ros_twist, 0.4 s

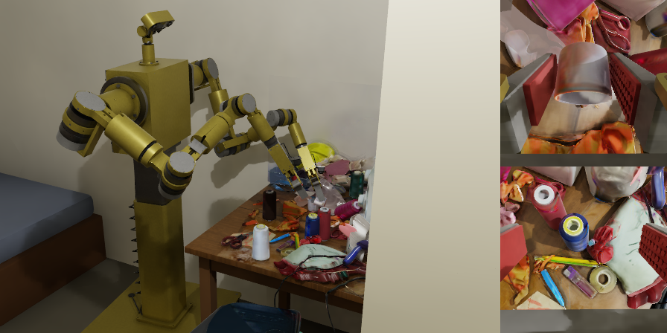R 596 -98 206, 47 22 -85, 42 -91 0, 83. L 606 153 81, 49 -44 -75, 10 -83 55, 41. Camera 990 -1676 884, -32 88 -34, 94 34 0

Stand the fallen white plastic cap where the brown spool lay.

right_twist: {linear: {x: 0.000, y: 0.000, z: 0.000}, angular: {x: 0.00, y: 0.00, z: 0.00}}
right_gripper: {position: 0.083}
left_twist: {linear: {x: -0.002, y: -0.064, z: -0.019}, angular: {x: -0.61, y: 0.57, z: 0.67}}
left_gripper: {position: 0.036}
